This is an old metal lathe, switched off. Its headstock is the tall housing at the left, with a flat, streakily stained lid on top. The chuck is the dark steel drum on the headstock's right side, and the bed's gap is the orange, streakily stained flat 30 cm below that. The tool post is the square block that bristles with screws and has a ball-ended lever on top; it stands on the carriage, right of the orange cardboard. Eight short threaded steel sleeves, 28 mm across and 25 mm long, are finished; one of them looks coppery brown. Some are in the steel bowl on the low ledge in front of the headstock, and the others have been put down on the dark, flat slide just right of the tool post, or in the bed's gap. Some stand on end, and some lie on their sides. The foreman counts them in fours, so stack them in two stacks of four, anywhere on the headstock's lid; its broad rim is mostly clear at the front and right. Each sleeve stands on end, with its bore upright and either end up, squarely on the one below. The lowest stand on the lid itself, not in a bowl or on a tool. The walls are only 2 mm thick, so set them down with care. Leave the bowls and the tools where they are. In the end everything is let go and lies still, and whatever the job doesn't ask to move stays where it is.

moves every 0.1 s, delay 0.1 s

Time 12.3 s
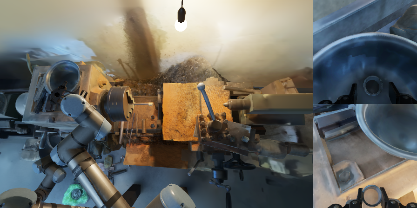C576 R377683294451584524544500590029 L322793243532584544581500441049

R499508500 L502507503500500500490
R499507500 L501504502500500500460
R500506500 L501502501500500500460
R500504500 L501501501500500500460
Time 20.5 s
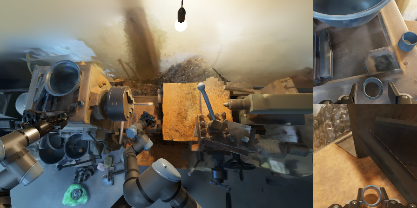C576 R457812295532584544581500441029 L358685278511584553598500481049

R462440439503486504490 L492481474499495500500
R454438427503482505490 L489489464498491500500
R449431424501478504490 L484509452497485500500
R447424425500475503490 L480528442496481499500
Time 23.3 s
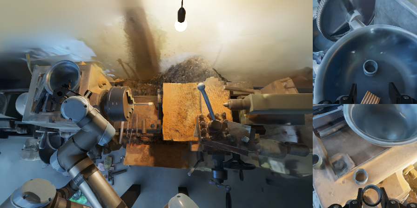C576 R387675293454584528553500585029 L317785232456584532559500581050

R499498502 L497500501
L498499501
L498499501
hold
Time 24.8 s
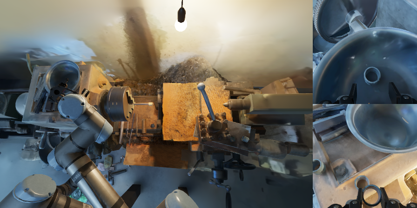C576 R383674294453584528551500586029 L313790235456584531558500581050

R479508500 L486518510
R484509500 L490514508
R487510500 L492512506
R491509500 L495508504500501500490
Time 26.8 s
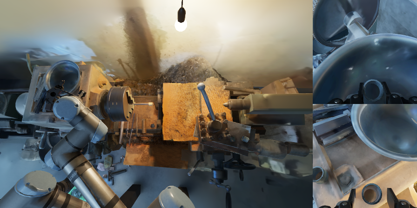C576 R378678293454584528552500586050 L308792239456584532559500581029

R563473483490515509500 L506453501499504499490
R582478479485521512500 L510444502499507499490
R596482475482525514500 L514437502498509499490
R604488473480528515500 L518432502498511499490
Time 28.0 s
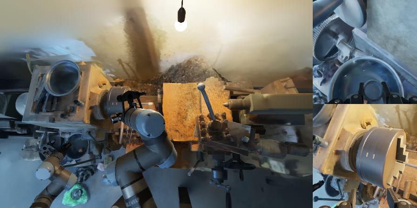C576 R444669276445580524582548530050 L320749240468587538577501563029

R612500465478532512500 L528426506500517499490
R612501465477532512500 L528427507500517499490
R612501465477533512500 L528427508500517499490
R612503465477533512500 L528427509500517499490
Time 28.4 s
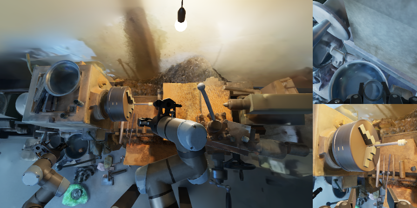C576 R471669269443579524581559498050 L327731242474587542585500552029

R612504466477534512500 L529427511500517500490
R612506466477534512500 L529427513501518500490
R612507467477534512500 L530428516501518500490
R612510468476534511500 L530429520502518500490
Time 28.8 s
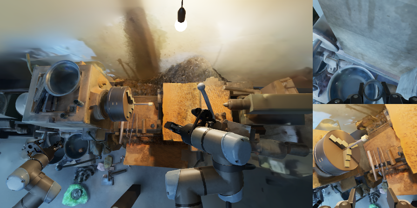C576 R501671260442578525567563461050 L334712245482587545593500538029

R612512469476535511500 L530430524502518500490
R612516472475535511500 L530433529503518500490
R612519473475536512500 L530435534503519501490
R612524477475536512500 L529438539503519501490
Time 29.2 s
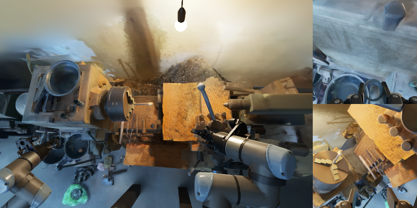C576 R525674254443578526549558435050 L340698250488587548597499526029

R612527480475537512500 L529441542503518501490
R610533483474537512500 L527447543503517501490
R609538486473537512500 L525453542503515501490
R607544489473537512500 L521461537503513501490
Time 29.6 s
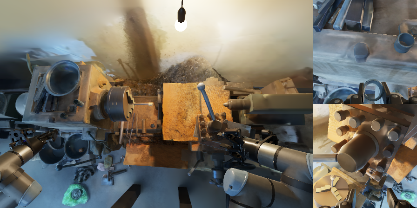C576 R555682249443578526517542411050 L348683261496585552600499509029

R606548492472537511500 L517468532503511501490
R602555496473537511500 L513476525502509500490
R599560498473537510500 L510482519502507500490
R585564501476533509500 L506488513501504500490
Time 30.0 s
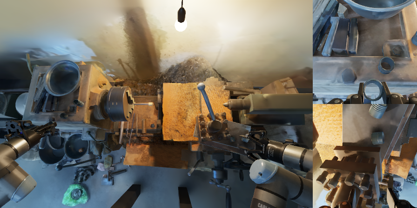C576 R580694247444579525485520403050 L351676268500584554600500500029

R571566503479529508500 L504493508
R549557504485521506500 L502496504
R530547504490514504500 L501498502
R517532503494508502500 L501498501
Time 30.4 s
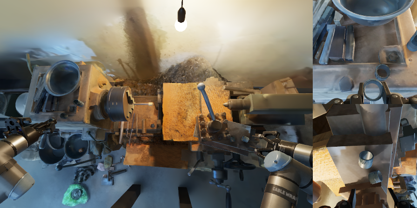C576 R594707248445580525464504407050 L352674270501584554600500499029

R509519502497504501500
R504511501
R502506500
R501503500
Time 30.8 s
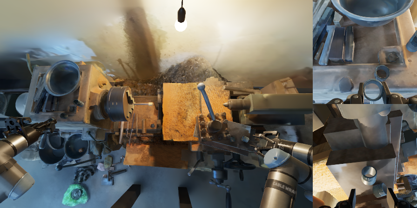C576 R597713249445580524460500408050 L352674270501584554600500498029

hold
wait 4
R498505502 L501500502
R496511503 L503500505
R493520505 L508501512
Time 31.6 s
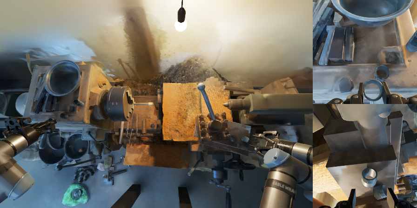C576 R597714249445580524459500409050 L353674270501584554600500498028

R491526506 L511502519
R490527505 L513505522
R491526505 L514507523
R492521504 L512509520
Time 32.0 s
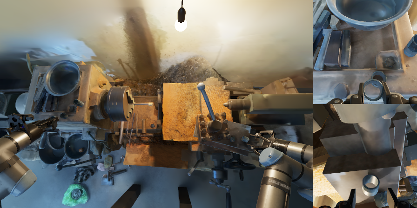C576 R596719250445580524459500409050 L355674274501584554600500498028

R494517503 L510511517
R495511502500500500490 L507511512
R497507501500500500490 L505511508
R497503501500500500460 L503510505
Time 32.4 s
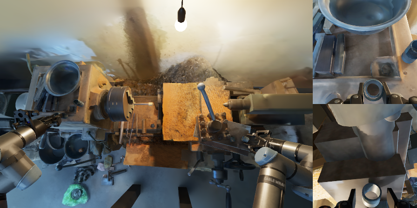C576 R594724250445580524459500409050 L357677278501584554600500498028

R498501501500500500460 L502510502
R498500501500500500460 L501508501
R499499501500500500460 L501506501
R499499501500500500468 L500504501
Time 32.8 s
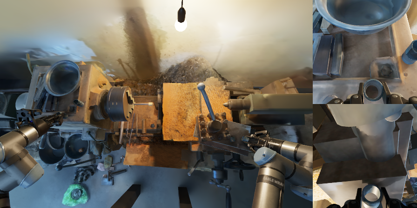C576 R594724250445580524459500409030 L358678279501584554600500498028

R499499500500500500471 L500503500
R500499500500500500471 L500502500
R500499500500500500471
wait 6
R500494500 L500500500500500500514
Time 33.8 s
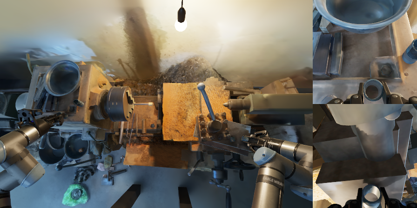C576 R594724250445580524459500409029 L358679279501584554600500499028

R500489500 L500500500500500500513
R497477498501499500490 L500497499500500500513
R494466495502497500490 L500494498500500500513
R478455484508490498490 L500489495500501500511
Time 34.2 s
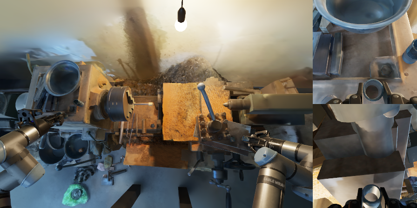C576 R594721250445580524460500409029 L358679279501584554600500499042

R463446474513483497490 L499483493
R443445464520475495490 L497481486499502501500
R427447457524469494490 L494482481498503502500
R413452459528465493490 L490492472496506503500
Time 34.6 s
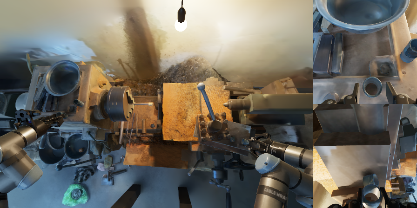C576 R586709245444579525471510405029 L358676277501584554600500498042

R404456463531462492490 L486502465495508505500
R397461473532461492490 L482517458493511506500
R393464482533460491490 L478531453491514507500
R390468493533461491490 L475543451489516507500
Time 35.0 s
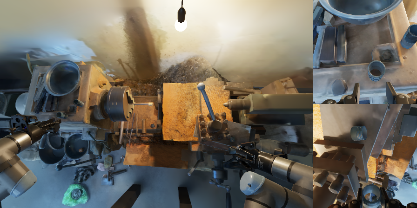C576 R564698237441576527502535406029 L355677270501586550600503491042

R388470502533461491490 L473551450488517508500
R388473510533463491490 L472557452487519507500
R387475517533463491490 L471561455487520507500
R388477523533465491490 L470565458487520507500
